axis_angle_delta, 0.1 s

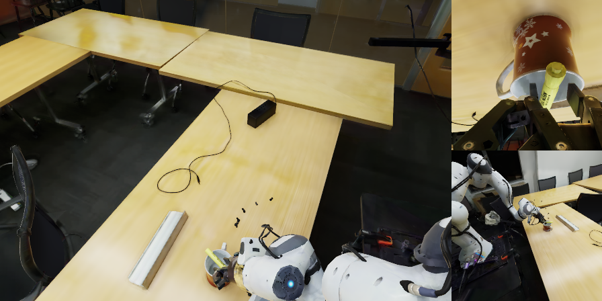R 618 81 107, 54 -30 -79, 49 87 1, 39. Camera 488 425 976, 21 -68 -70, -96 -28 -2

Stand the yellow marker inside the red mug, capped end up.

position: -0.1 -0.1 -0.1; rotation: -0.83 0.15 -0.54 0.3; gripper: 3.9
